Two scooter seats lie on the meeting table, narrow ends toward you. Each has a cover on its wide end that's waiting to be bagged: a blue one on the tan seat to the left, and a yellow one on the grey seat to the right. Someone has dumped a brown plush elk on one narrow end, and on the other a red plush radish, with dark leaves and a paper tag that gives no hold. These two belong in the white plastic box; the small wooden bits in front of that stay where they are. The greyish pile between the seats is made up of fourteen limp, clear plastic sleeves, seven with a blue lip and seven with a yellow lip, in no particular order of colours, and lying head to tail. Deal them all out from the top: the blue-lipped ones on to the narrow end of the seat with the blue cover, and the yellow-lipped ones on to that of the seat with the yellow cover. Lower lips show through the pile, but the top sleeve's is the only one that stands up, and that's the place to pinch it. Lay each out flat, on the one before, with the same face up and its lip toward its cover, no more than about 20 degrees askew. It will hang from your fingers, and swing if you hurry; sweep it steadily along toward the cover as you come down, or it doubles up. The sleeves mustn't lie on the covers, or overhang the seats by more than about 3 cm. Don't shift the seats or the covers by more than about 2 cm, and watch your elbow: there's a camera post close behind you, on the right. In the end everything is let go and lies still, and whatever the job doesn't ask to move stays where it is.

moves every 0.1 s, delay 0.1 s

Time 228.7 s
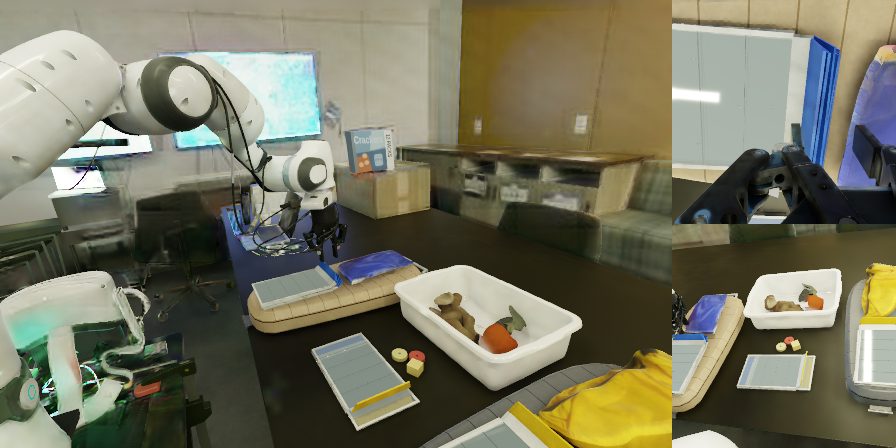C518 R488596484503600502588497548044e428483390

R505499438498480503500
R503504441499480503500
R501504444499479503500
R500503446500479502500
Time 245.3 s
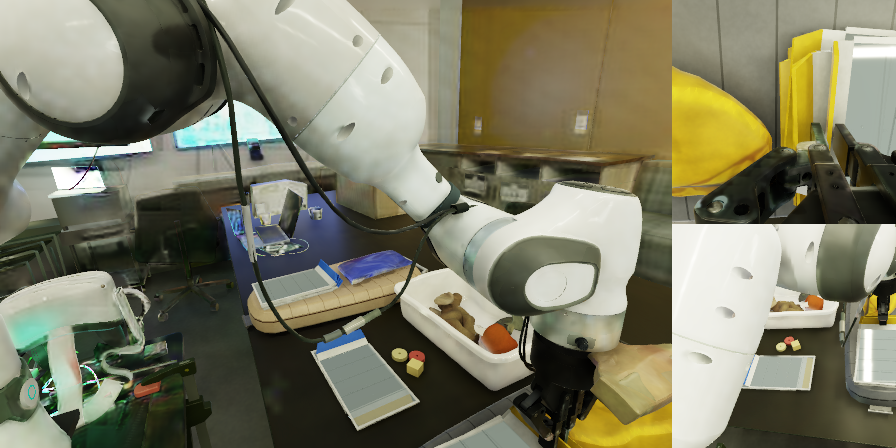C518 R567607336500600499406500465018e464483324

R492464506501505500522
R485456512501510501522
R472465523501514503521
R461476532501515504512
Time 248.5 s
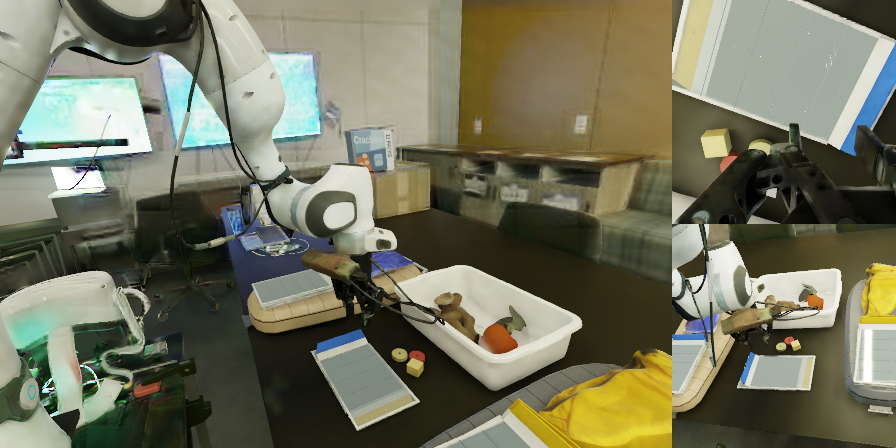C518 R505607415500600499432501573046e439461362

R473523526501517501500
R476532523500517501500
R484538516500516501500
R491540511500515501500
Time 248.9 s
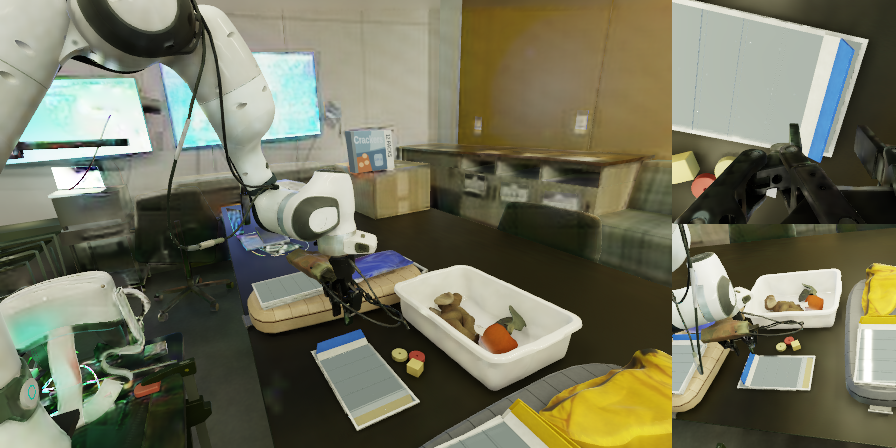C518 R496612423500600499445501583046e436463368

R498537508501513500500
R502526506501509500500
R504522505501506500500
R504518505501505501500
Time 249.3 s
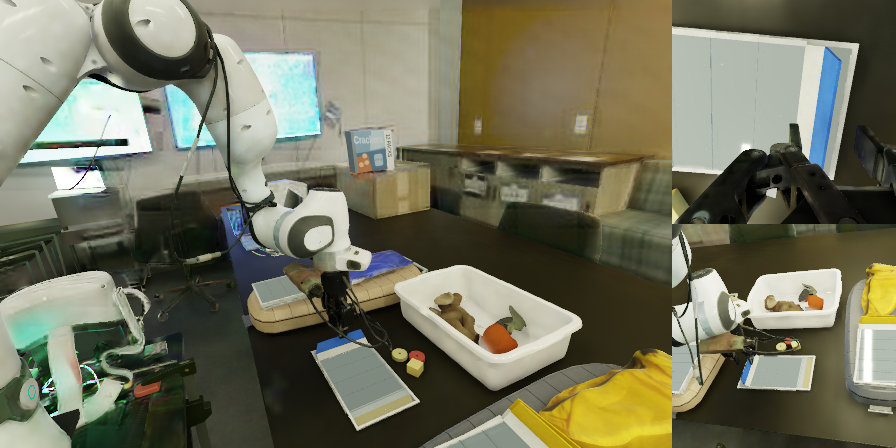C518 R494621425500600499454501589046e438469373

R503517504501504501500
R503517504500504501500
R502517504500503501500
R502516504
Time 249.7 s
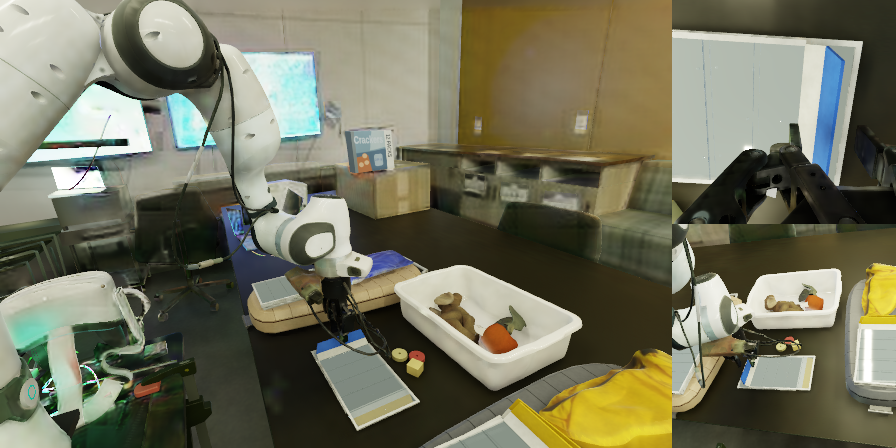C518 R494624425500600499456501590046e439471374

R502516504
R502515504501503500500
R502513504
R502510503
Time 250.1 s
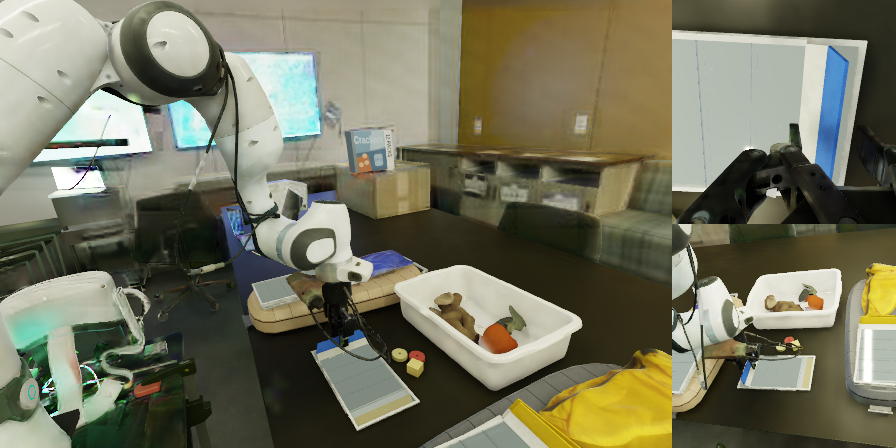C518 R494627425500600499456501590046e440474375

R502507503
R502505503
R502505503
R501505503
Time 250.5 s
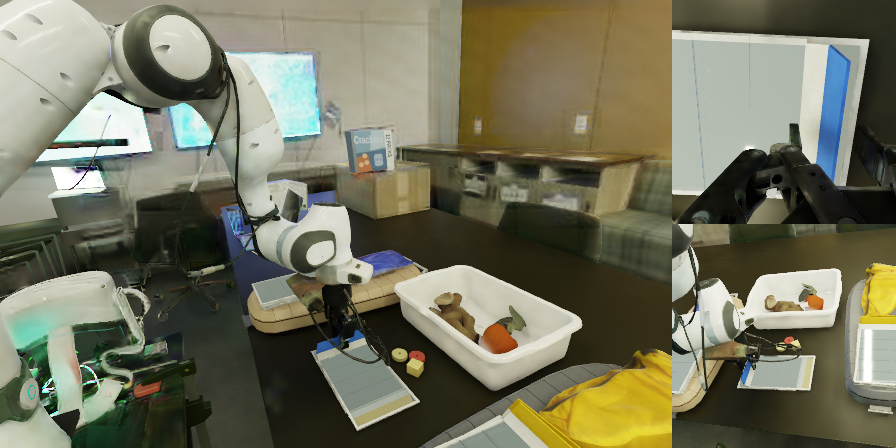C518 R494628425500600500457500590046e440474376

R501505502
R500504502
R500502501
hold
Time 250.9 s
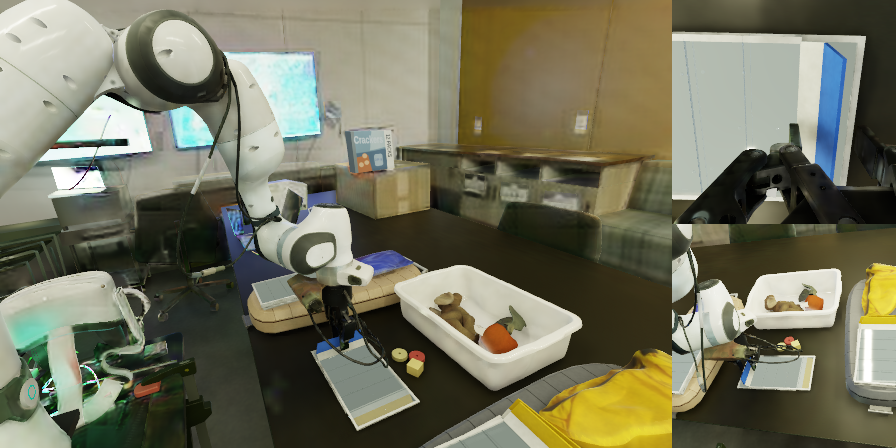C518 R494629426500600500459500591046e440475376

hold
hold
hold
hold
R500500499500499501460
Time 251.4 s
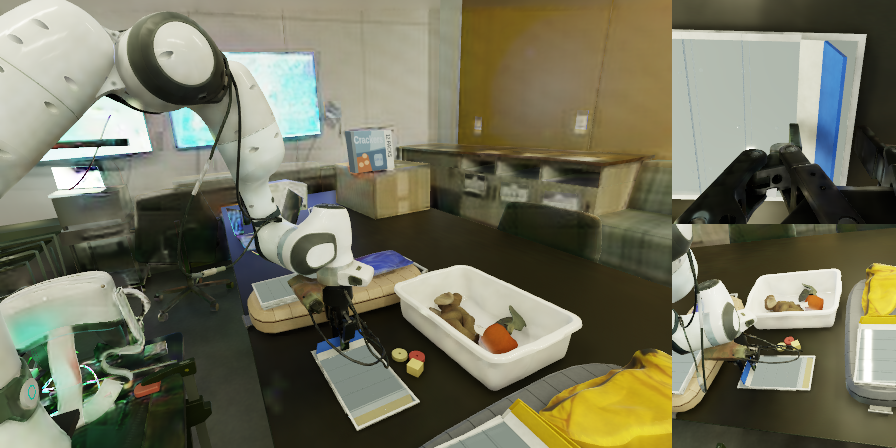C518 R495630426500600500459500591046e440476377

R500500499500500501460
R500501499500500501460
R500501499500500500467
R500501499500500500477
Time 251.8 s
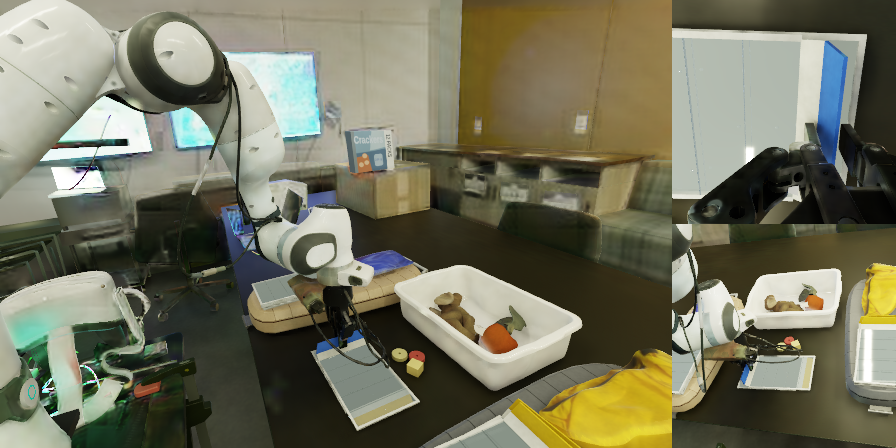C518 R495630426500600500458500591018e440476377

R500500499500500500487
R499493500
R499487500
R499470500
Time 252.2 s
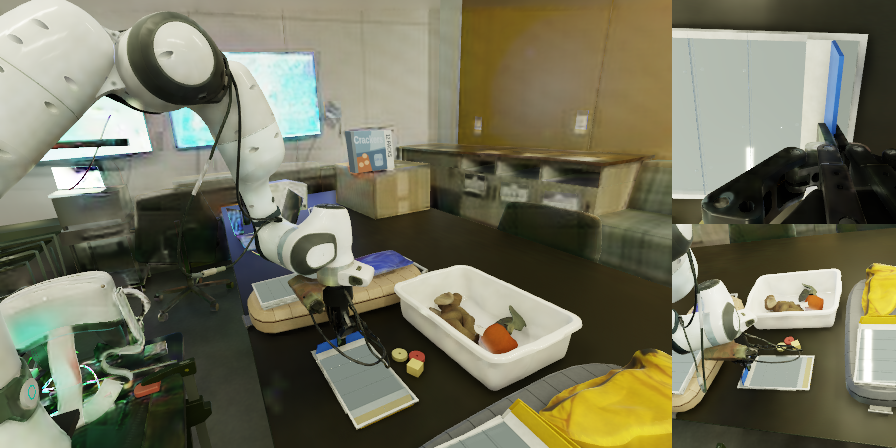C518 R495630426500600500458500591004e440475377

R499454499
R497435497
R494423494
R491416492
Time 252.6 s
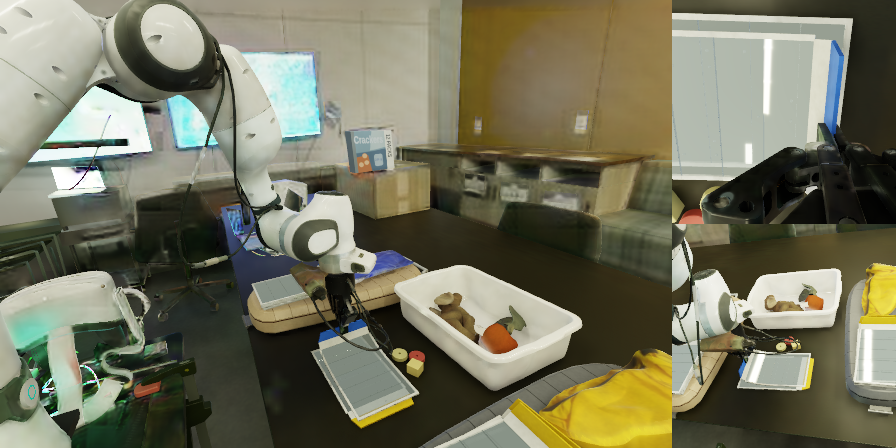C518 R497620428501600501458499591004e437470374

R489415490
R487419488
R487425487
R487448486
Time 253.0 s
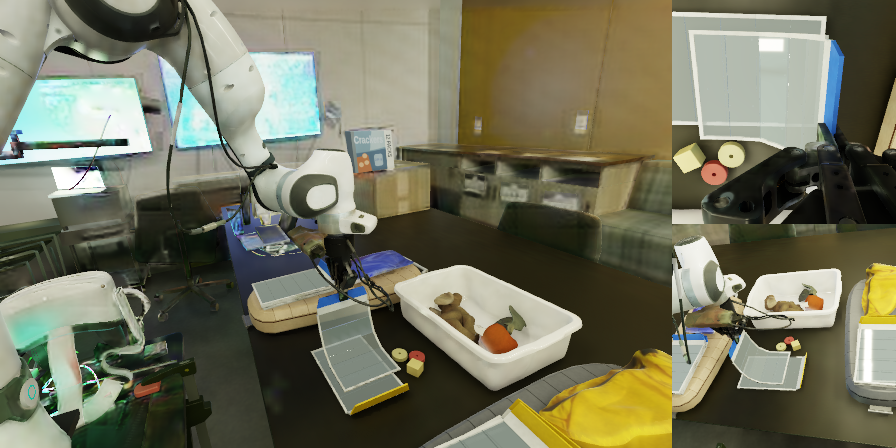C518 R498597429500600502459498591004e431458367

R488469486
R490486487497500501496
R491495488497500501496
R493496489497500500496
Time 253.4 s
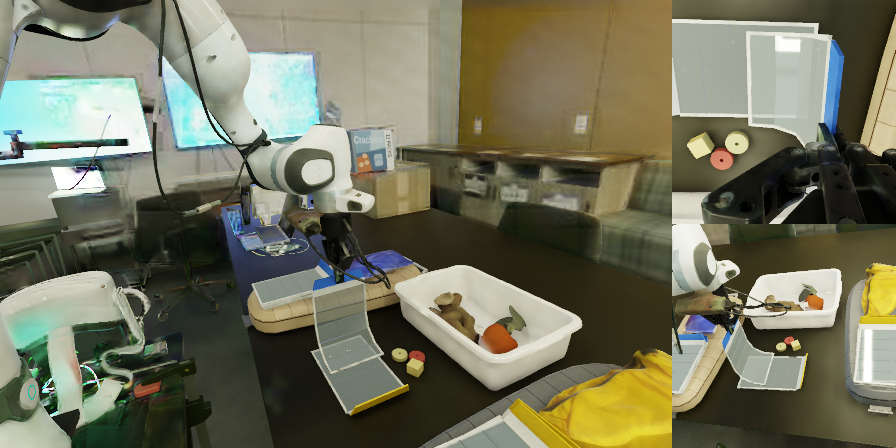C518 R496588428500600502459498591004e426452363

R495495491
R497493494
R498493497
R499495499
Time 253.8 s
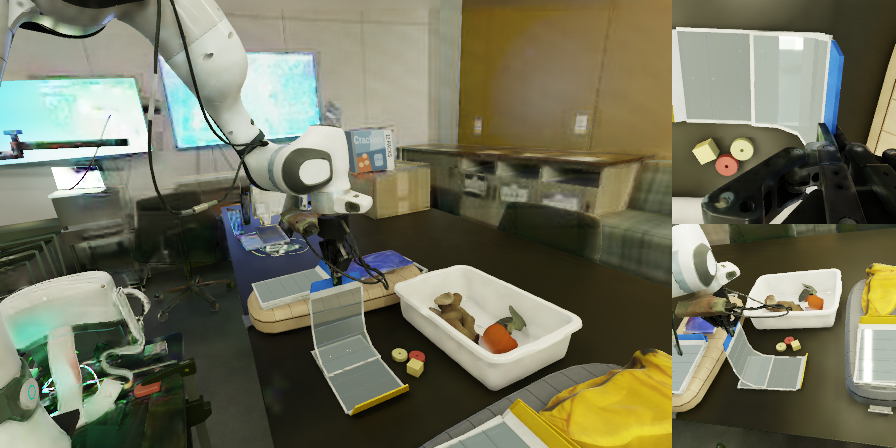C518 R495588426499600500458500591004e425451362

hold
hold
R501502501
R501502501
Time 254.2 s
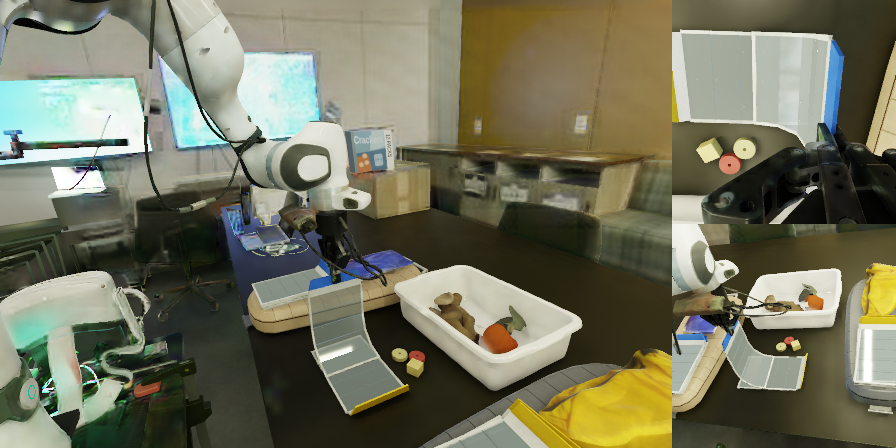C518 R494586426500600500458500591004e425450362

R501502501
R501502501
R501502501
R501502501
R501502501
R501502501
R498493502499504501496
R495483504499509501496
R490468506498516501496
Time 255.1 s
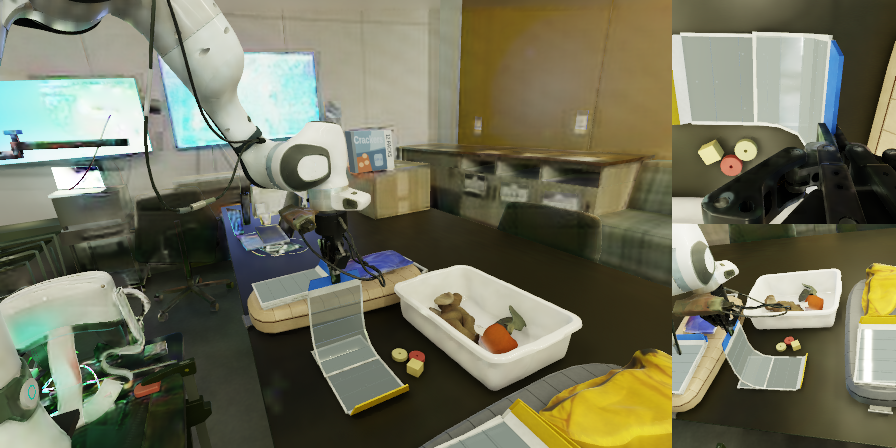C518 R494586426500600499461501592004e424450362

R486453508497521501496
R483442509497524501496
R481438509497526501496
R481437508497527501496
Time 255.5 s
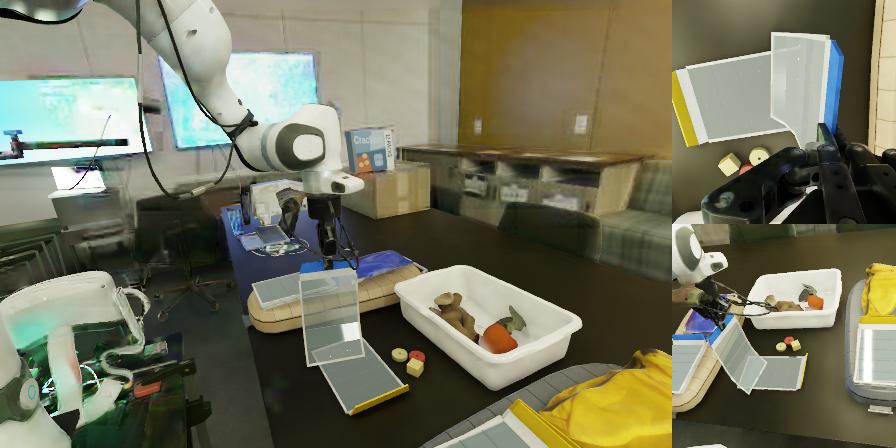C518 R490576428498600496481503598004e419446360

R480439508497527501496
R477443510497527501496
R473448511496527501496
R468456513496526501496
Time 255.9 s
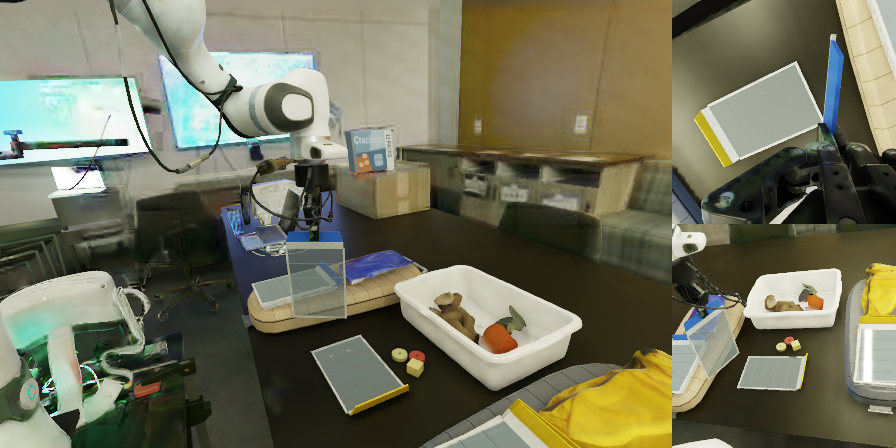C518 R483559430495600494510507599004e412442355

R464463515497525501496
R461471518497524501496
R459477519497524502496
R457483521498523502496
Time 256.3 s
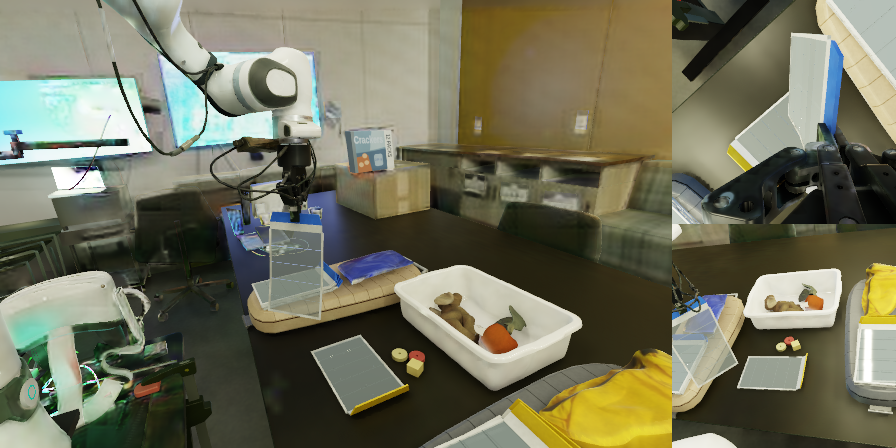C518 R472550434493599491535511593004e408439352

R455487522498523502496
R454489523499524503496
R452489523499524504496
R450489523499524504496
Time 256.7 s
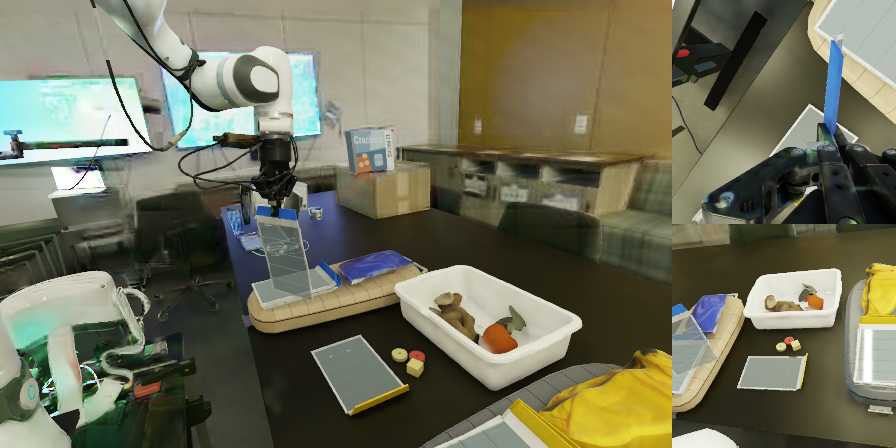C518 R460547439491599489557514581004e405439352

R450489523499524504496
R449489524499524504496
R450489525500524505496
R452493528500524505496
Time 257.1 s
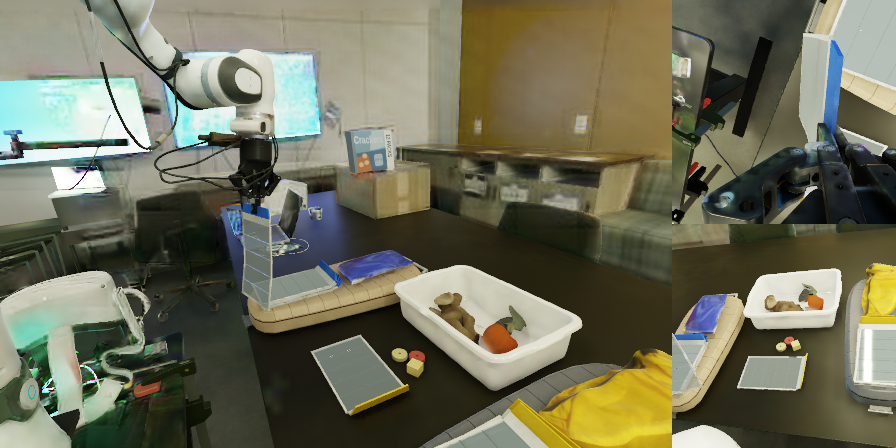C518 R446547445488599488575517564004e402438353

R454496530500524505496
R465506534500520504496
R475516539501516503496
R493527541502510502496
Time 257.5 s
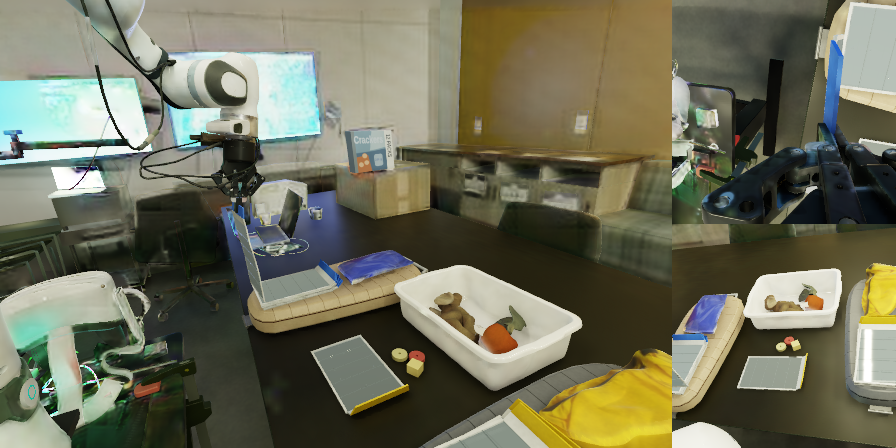C518 R435547451485598489587518546004e401439355

R507534542503506502496
R519536539504503501496
R527536537505502500496
R532534534505501500496
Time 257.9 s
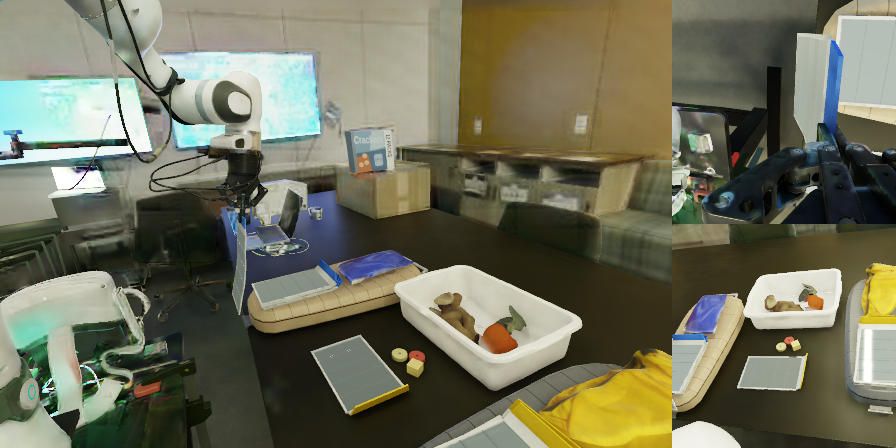C518 R435556458486598490590517540004e404443362

R535532532505500499496
R537532531505499499496
R537533530505498498496
R538533530505497498496
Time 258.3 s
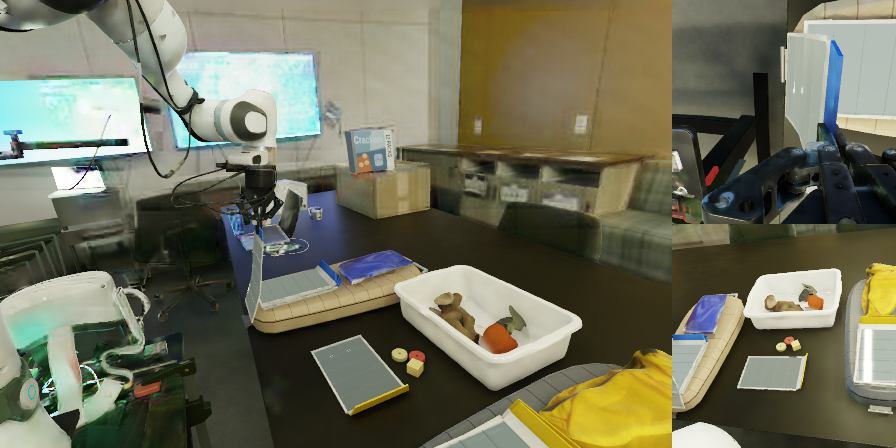C518 R444567463487599492591515538004e408448370

R538533530505497498496
R538534530505497498496
R539534531505497498496
R539535531505497497496
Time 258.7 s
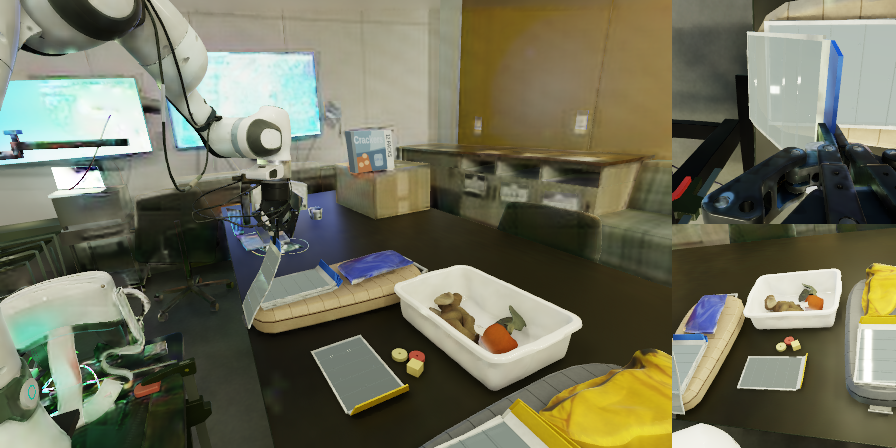C518 R454576467490599493592512538004e413455377

R539535531505497497496
R539536530505497497496
R540536530505497498496
R541536530505497498496
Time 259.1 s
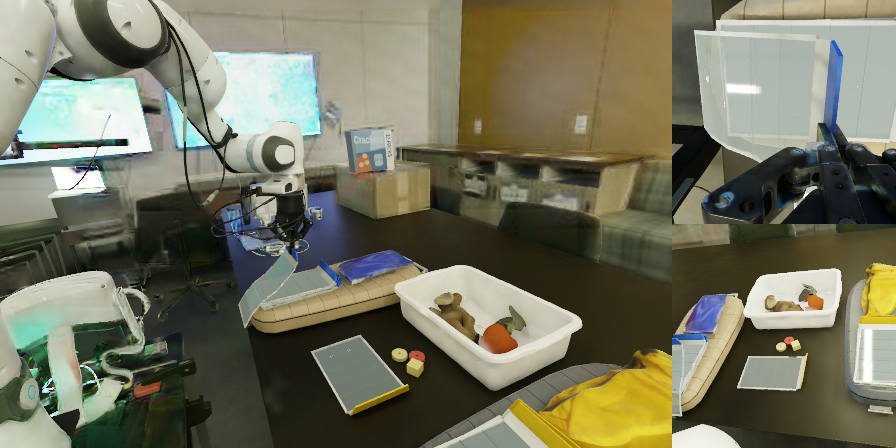C518 R463586472494600494592508539004e417463383

R542536531505497497496
R541534530505498497496
R537532528505498497496
R532528526505497498496
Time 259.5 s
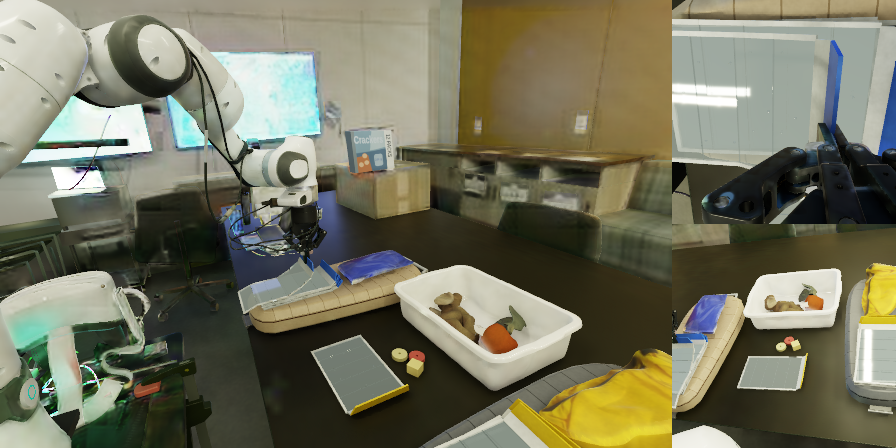C518 R473595476497600496592505539004e421473388

R523520521504497499496
R520516520504497499496
R519514518504497499496
R518513517504497500496
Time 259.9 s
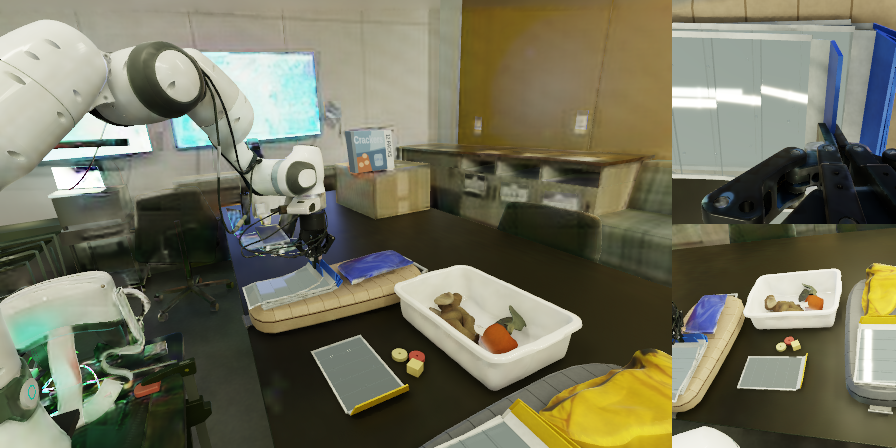C518 R478601479499600496592503539004e424480391

R517513515504497500496
R516513513503498500496
R514513512503498500496
R513512512503498500496
